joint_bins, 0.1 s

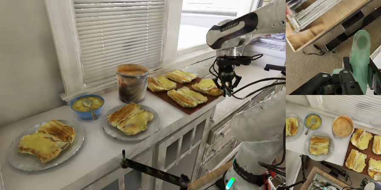R joints -18 -25 -4 -141 -6 95 17, 273 -138 98, -38 7 -92, 56 81 -17, 21. Camera -224 604 543, 76 -41 -50, -46 -89 2

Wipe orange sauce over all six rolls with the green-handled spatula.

131 128 134 137 134 119 135 0
